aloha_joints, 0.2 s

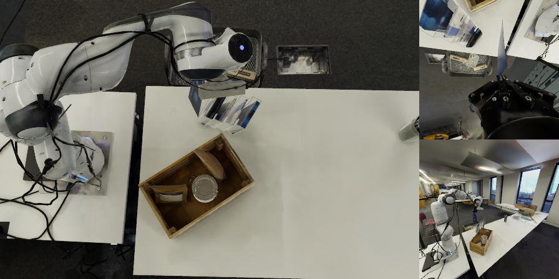R joints 19 -2 0 -112 21 95 -89, 430 242 384, -32 26 -91, -93 -27 25, 1. Camera 485 -289 1517, -1 26 -97, 100 4 0
[0.332, -0.044, -0.007, -1.949, 0.368, 1.664, -1.551, 0.01]

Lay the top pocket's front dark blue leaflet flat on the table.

[0.382, -0.089, 0.050, -2.009, 0.244, 1.607, -1.612, 0.00]
